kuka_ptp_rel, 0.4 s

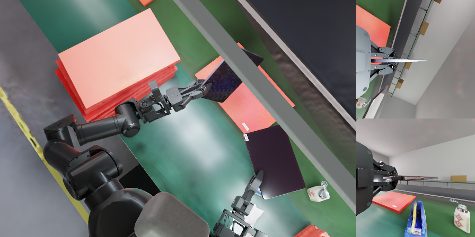R joints 25 -19 19 -127 -96 -7 -4, 441 -93 246, 94 34 -4, -4 -1 -100, 10. L joints 23 41 -4 -114 59 -18 -3, 496 288 280, 96 -24 13, -27 -88 40, 10. Camera 180 71 1395, 12 16 -98, 79 -61 0

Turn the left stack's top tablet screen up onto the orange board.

R: GRIP(0.0)
L: PTP_REL {A1 1.29, A2 -3.21, A3 4.74, A4 -3.35, A5 36.71, A6 11.17, A7 -7.53}
L: GRIP(0.0)
